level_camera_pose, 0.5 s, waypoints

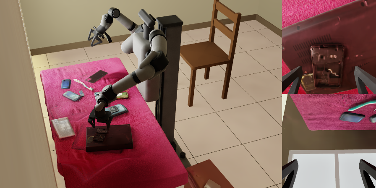R -335 1106 2113, -67 71 -24, 33 -1 -95, 89. L -213 1257 1428, 0 100 1, 98 0 -21, 76. Base. Camera 1330, 0 59 81, 100 0 0
R416776778433571476533499405089 L447814607500600501598500479076 B500500500

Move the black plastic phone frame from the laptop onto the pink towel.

R416777778433571476533499405089 L446815606499600500598501479077
